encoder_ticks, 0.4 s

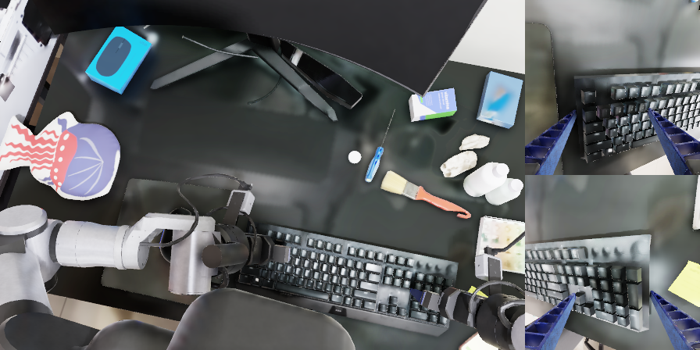R joints 0 -87 30 -107 -104 37 -91, 255 -339 59, 23 40 -89, 5 -91 -40, 103. L joints -34 42 -63 -124 29 70 2, 263 18 46, 28 -35 -89, 7 -92 38, 103. Camera 142 -13 1121, 24 6 -97, 26 -97 0
2051,1056,2391,834,865,2468,1014,103,1656,2528,1337,636,2373,2848,2074,103

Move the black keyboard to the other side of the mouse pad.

2045,1082,2399,850,868,2472,1002,103,1668,2522,1334,644,2366,2812,2085,101
